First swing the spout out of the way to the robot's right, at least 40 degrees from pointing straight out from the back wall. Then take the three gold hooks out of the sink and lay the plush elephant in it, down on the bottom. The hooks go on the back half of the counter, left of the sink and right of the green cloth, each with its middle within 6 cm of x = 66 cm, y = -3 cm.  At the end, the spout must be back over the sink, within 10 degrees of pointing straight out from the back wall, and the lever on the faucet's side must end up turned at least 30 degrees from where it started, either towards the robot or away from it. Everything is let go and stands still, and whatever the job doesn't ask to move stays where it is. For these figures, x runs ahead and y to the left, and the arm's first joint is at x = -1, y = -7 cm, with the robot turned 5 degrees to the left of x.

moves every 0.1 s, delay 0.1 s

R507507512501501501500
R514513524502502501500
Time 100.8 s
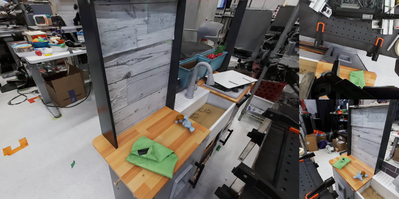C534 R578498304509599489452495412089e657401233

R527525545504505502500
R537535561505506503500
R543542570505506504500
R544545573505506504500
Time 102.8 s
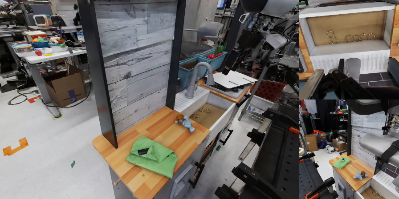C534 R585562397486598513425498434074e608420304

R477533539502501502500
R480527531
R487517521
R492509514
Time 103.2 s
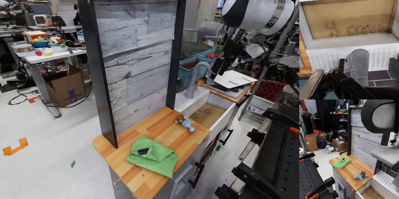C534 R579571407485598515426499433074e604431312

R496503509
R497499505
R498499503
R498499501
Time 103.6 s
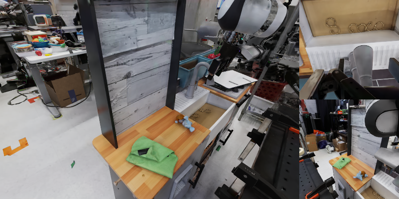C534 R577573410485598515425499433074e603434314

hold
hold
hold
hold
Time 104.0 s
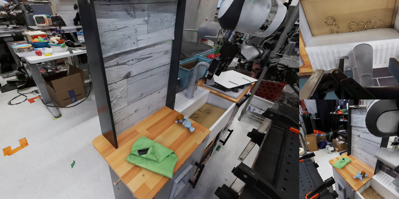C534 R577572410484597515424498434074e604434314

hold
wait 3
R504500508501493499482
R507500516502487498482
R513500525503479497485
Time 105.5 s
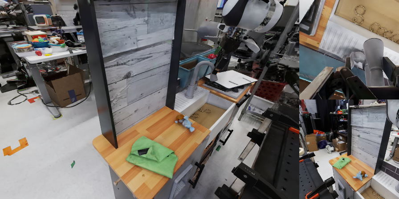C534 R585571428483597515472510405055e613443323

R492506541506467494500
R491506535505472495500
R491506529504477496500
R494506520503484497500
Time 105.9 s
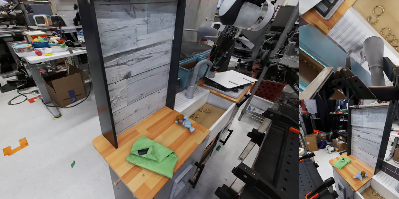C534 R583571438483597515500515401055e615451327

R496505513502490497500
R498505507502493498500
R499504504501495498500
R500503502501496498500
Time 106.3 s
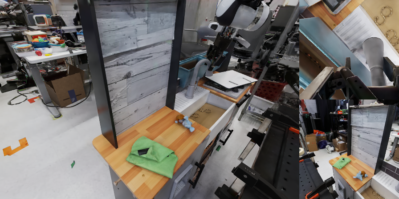C534 R582572441483597515508517402055e615455328

R500503501501496498500
R500502501500497499500
hold
hold
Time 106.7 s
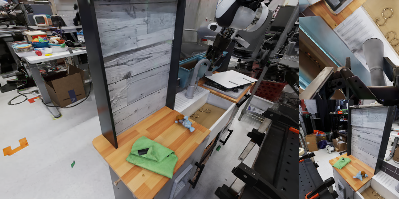C534 R582572442484597515511517402055e615456328

hold
hold
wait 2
R511499498500500500507
R522499497500500500507
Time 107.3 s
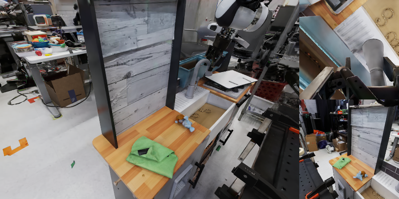C534 R582573442483597515512517402056e615457329

R536500502500501500505
R545501506500503500500
R536513497498513502500
R523526487496521504500
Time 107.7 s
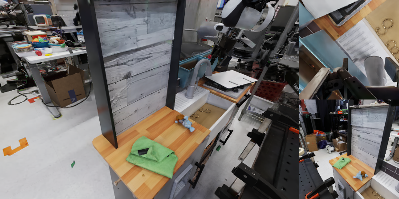C534 R592573444484597516510517402063e618457329

R506540475495531506495
R497549468495537507495
R495553466496542507494
R497554465496543506500
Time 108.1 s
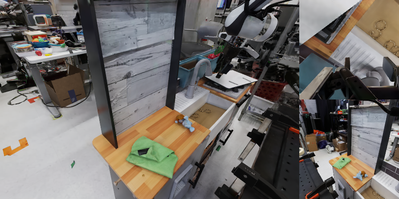C534 R595584439482597513483510402057e620459330

R499558466496544505495
R502562467496544504500
R504567475497535502500
R505571483498527501500
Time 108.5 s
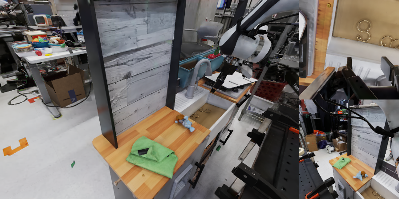C534 R593602428480597514446501416051e617466331

R506563495500517499500
R504555505502511499500
R501544513504507499500
R499538516504505499500
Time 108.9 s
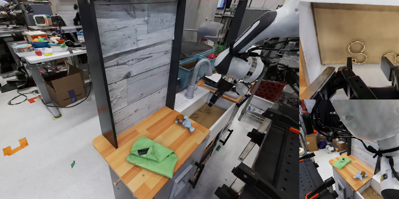C534 R594621423482597513434497425052e616479331

R498531517504504498500
R498527515504504498500
R499518512503503498500
R500511508502502498500
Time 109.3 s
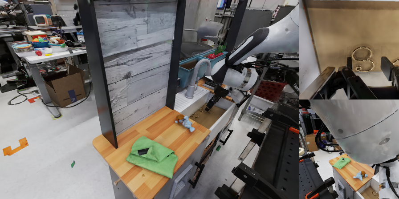C534 R593630425481597515432498426052e616490330

R501505506501502498500
R502501505501502497500
R502500503500502497500
R503500502500502497500
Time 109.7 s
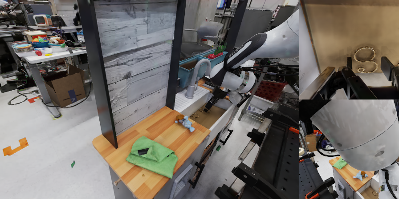C534 R592632427481597517432499427052e616494329

R502500500
hold
hold
hold
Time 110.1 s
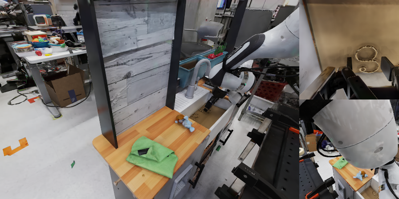C534 R592632427483597517431501428052e615495329

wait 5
R498502500
R496505501501500501500
R496507501
R496509502
R497510502
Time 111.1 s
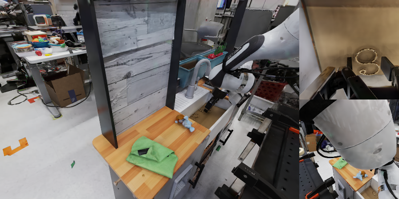C534 R593633427484597517431501428052e614496329

R497511502
R497508503
R498507502
R498507500501500501493
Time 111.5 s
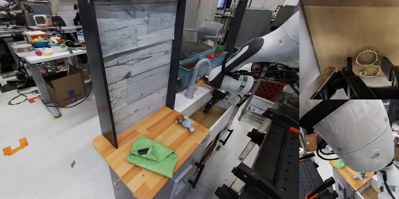C534 R592634428484597518431501428052e614498328

R499507499500500500493
R499507498500500500488
R499508497500500500494
R499508496500500501488
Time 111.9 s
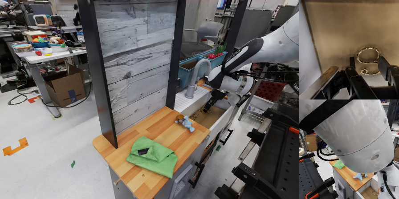C534 R592634429483597518431502428041e615498328

R500508495499500500493
R500508495499500500464
R500508494499500500465
R500508494499500500465
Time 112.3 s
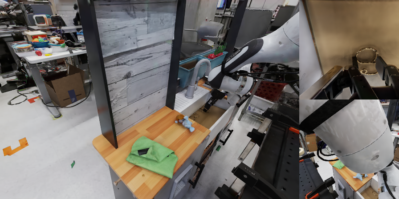C534 R592634429483597519431502428036e615498328

R500508494499500500465
R500508494
R500508494
R500508494
R500508494
R500508494
R500508494
R502497494
R504487495
R505471491505501500490
R506455487511502500490
R494438471514499502490
R482427454514496505490
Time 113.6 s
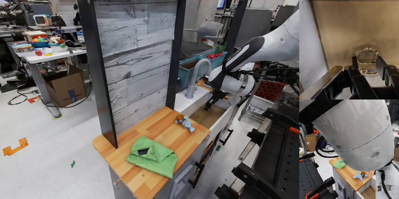C534 R593630430484595527429508430036e616493329

R465427433507490510490
R450432416500484513490
R440440405494479515467
R443444406493477514472
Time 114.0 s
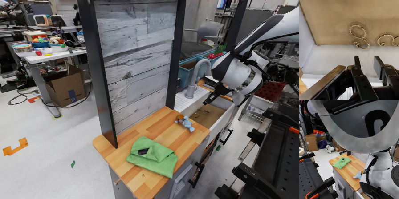C534 R582615420471589534432506427024e625476333

R447447412494478514482
R500500500500500500493
R500500500500500500500
R509507513501502497500
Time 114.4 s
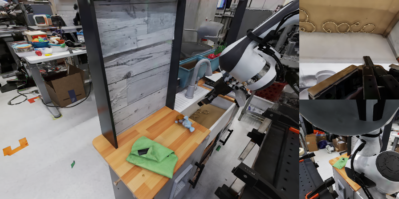C534 R568606402455586524442493419000e637467333

R501503509
R498500505
R499497504
R501496503
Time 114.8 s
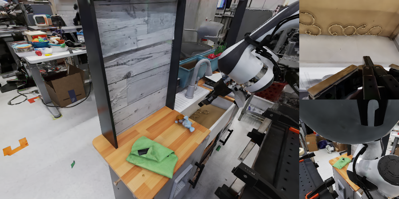C534 R569609404456586525441494419000e636469333

R502496502
R502496501
R502496500
R502496499
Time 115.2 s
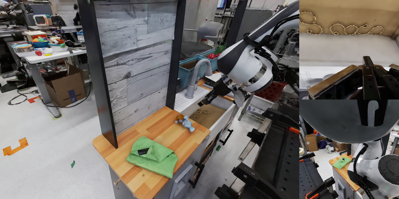C534 R569609405457587526441495419000e635469333

R501496499
R501496498
R501498498
R501499497
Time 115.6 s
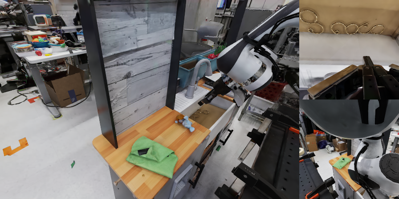C534 R569608405457587525441495419000e635468333

R501500496
R501501496
R501500497
hold
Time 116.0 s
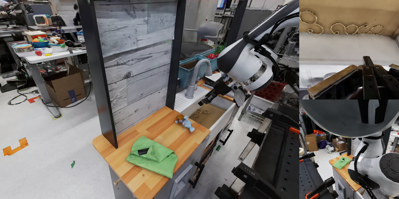C534 R569608405457587525441495419000e635468333

hold
hold
hold
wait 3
R513505508499505496514
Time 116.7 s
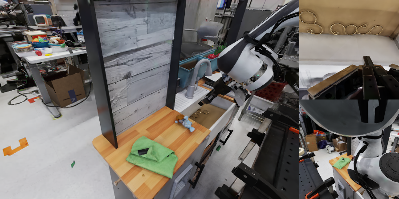C534 R569608405458587525441495419000e634467333

R526510516497510491509
R540519528496516485519
R545524538495518482510
R531532543496514485510
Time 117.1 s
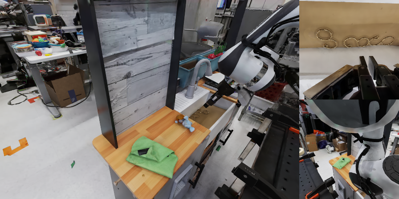C534 R580612407469592525432497426017e628466332

R516541543498509490500
R501547534500504495500
R496556526
R493555517
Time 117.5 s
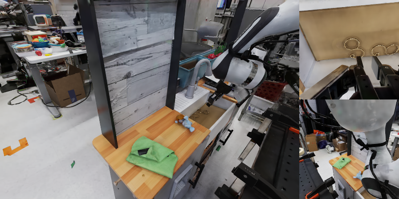C534 R588617417482595524425503434022e614472331

R490550514
R489537511
R489525509
R489517506
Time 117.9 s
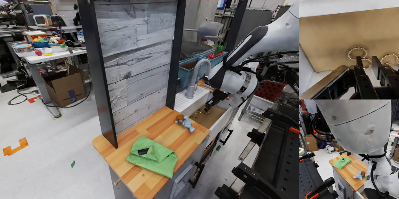C534 R588628420483595525424503436022e613483330

R491513504
R492512502
R493513500
R494512500
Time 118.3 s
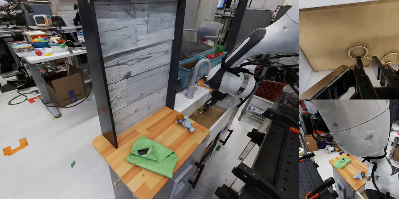C534 R587629421482595525424503435022e613486330

R496509500
R498505502
R499500502
R500497502
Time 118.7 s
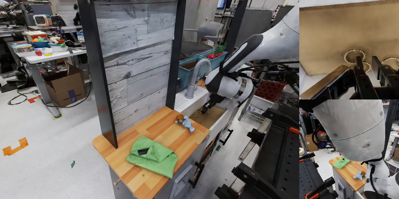C534 R586632421482595525425504434022e612489329

R501497501
R501497499
R501498498
R501498498
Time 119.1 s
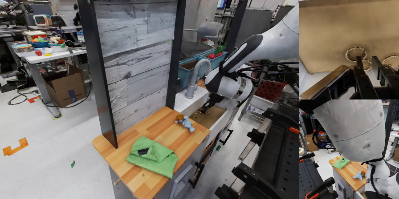C534 R586632422482595526425504434022e612490329

R501498498
R501498498
R501498498
R501498498
R501498498
R501498498
R501499498
R500499498
R500499498
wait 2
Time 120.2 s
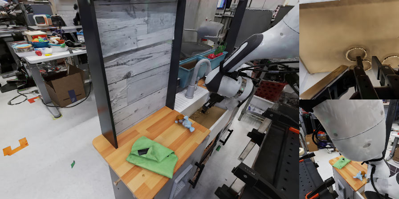C534 R586632422482595526425504434022e612489329

hold
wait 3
R497501502
R495502503
R495505503
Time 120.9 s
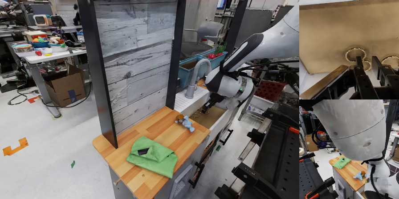C534 R586631421482595525425503434022e612489329

R496507503
R496509504
R497511505
R497514505
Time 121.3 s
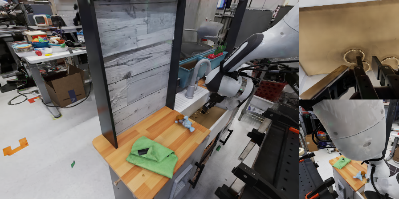C534 R586632420482595524425503434022e612489329

R498516506
R498515506
R498512507
R498510508503500500493
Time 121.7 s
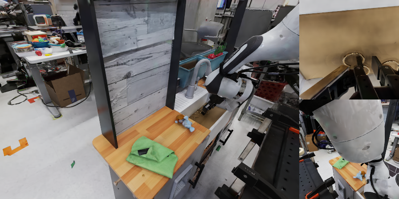C534 R586634420482596523425502434022e612490329

R498509507502500500493
R498509507502500500488
R498509506502500500493
R498508505502500500489
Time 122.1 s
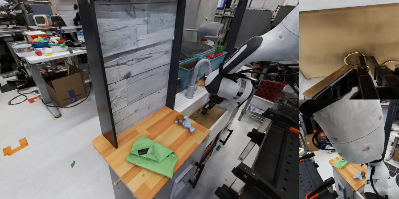C534 R585634421482595524425503434011e612491329

R499508503502500500494
R499508501501500499494
R499507500
R499507500
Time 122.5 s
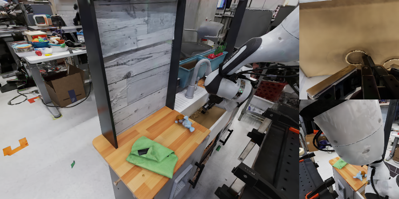C534 R585634422482595525425503434003e612492329

R499507500
R499507500
R499507500
R499507500
R499507500
R499507500
R499507500
R501498498
R503488496
R505472491503496503497
R507456486504492506497
R505432475507484513497
R503412466508477517497
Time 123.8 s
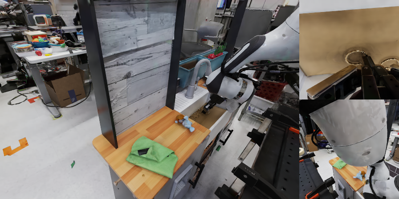C534 R586632420478594526427502432003e618488330

R489410449505473517497
R478416434502472513497
R463436419498474506497
R451456409494476501497
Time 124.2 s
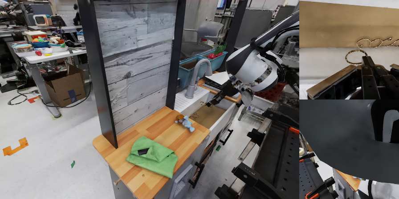C534 R583613411456587523443492419003e641473333

R444467408492478499497
R444471414493480498498
R441467434498486500498
R437463451502492501498
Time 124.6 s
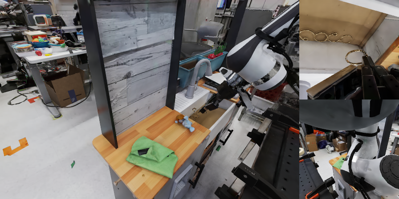C534 R564606386450586506461484410003e640463332

R433459479509501504498
R430457499515507506498
R433463513518512507498
R435472520519514508498
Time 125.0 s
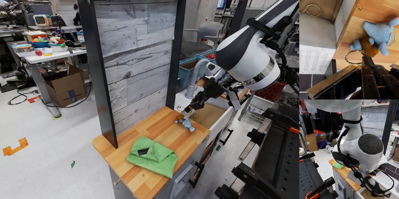C534 R541596378445583511463488408003e633461332

R451495520516512507498
R464514520513510506498
R481528519508507503498
R493534518506505502498
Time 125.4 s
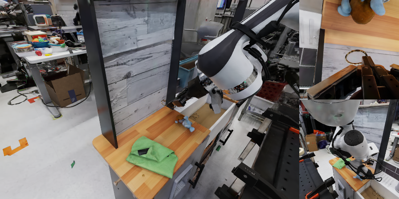C534 R525594380441576526456496410003e627471333

R499529516504504501498
R502523515505503500498
R503516514505502499498
R503511512505502498498
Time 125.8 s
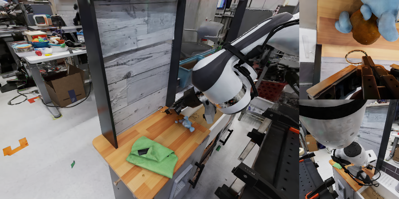C534 R523604381440575528453495412003e626482333

R503508511505501498498
R503506510505501498498
R503503510505500498498
R503500509505500498498
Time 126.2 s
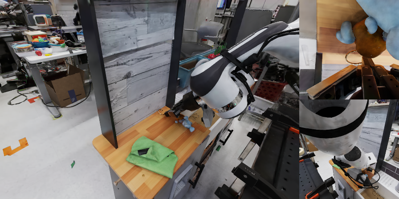C534 R523608382440574529452495412003e626487332

R504497509505500497498e493495500
R504496508505500497498e493493500
R504495508504500497498
R504495508504501498498
